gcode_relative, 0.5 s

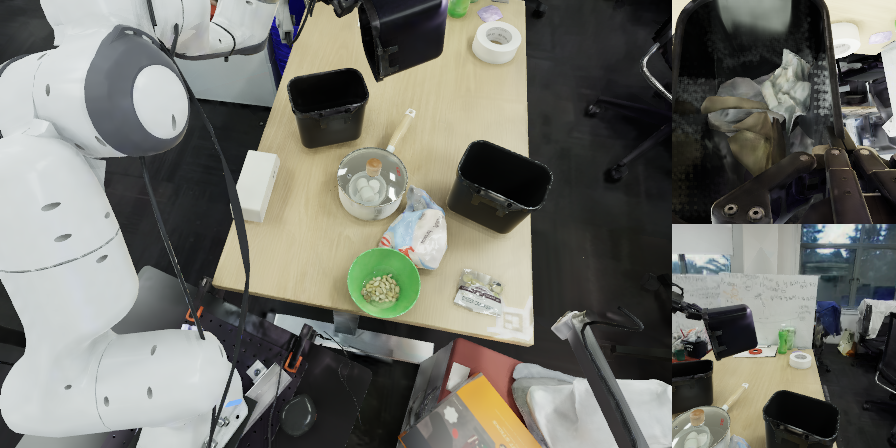R 829 17 332, 56 -66 -50, 80 59 11, 4. Camera 74 -262 885, 40 19 -90, 41 -91 -1

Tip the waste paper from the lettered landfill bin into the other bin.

G91 G1 X-9.9 Y11.5 Z-5.6 A-5.5 B-4.8 C0.3 S0.0
